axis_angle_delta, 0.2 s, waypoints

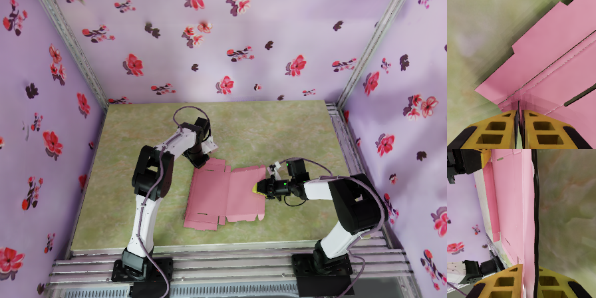R 266 -98 56, 13 88 -46, -7 -46 -89, 2. L 414 127 16, 5 -4 -100, -77 -64 -2, 5. Camera -150 43 986, 55 -2 -84, -3 -100 1

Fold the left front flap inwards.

right position: 0.0 0.0 0.0; rotation: 0.97 0.03 0.23 0.1; gripper: 0.0
left position: -0.3 -0.2 0.6; rotation: -0.04 -0.01 -1.00 13.1; gripper: 0.4
